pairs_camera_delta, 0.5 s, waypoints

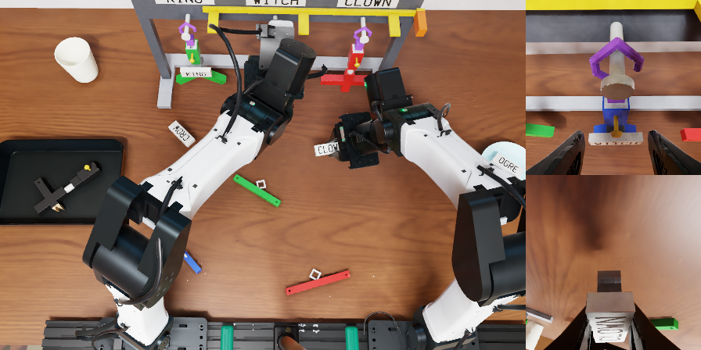R 142 -55 894, -45 11 88, 18 98 -3, 22. L 22 -212 817, 3 -61 79, 100 2 -1, 44. Camera 892, 0 -34 -94

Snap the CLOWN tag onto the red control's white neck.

R: position x=+22 y=-16 z=-4 rotation rx=+22.4 ry=+0.8 rz=+5.9 grip=-17 | L: position x=+7 y=+1 z=+1 rotation rx=-0.2 ry=-0.2 rz=+0.1 grip=+1
